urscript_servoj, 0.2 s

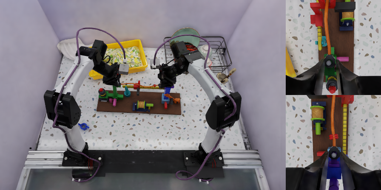R joints 20 105 99 -65 -38 -60, 339 -90 191, 2 67 -75, 100 -5 -1, 21. L joints -15 106 102 -74 39 75, 347 130 190, -2 -65 -76, -100 5 -2, 21. Camera -159 8 966, 49 -1 -87, 0 -100 1
servoj([0.3558, 1.8250, 1.7222, -1.1390, -0.6639, -1.0477]) # right
rq_move(193) # right
servoj([-0.2545, 1.8582, 1.7818, -1.2974, 0.6819, 1.3064]) # left
rq_move(192) # left

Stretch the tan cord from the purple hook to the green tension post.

rq_move(146) # right
servoj([-0.2570, 1.8584, 1.7816, -1.2902, 0.6800, 1.2947]) # left
rq_move(146) # left
